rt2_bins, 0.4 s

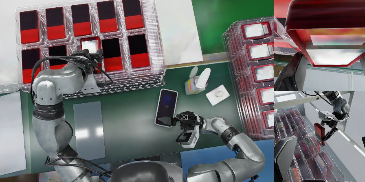R 178 -103 194, 23 85 47, 2 -49 87, 81. L 401 109 294, 62 -14 -77, 7 99 -13, 59. Camera 168 6 864, 17 -3 -99, -15 -99 0

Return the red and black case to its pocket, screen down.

0 128 128 128 128 127 129 0 129 132 125 131 130 131 198
